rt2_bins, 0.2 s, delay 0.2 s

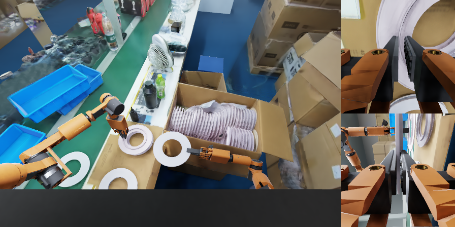R 393 -100 140, 20 98 -4, -2 -4 -100, 4. L 510 268 83, 0 0 -100, -21 -98 0, 7. Base. Camera 59 0 924, 59 0 -81, 0 -100 0

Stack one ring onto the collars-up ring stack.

0 128 128 128 128 128 128 255 129 128 126 128 128 129 255 128 128 128
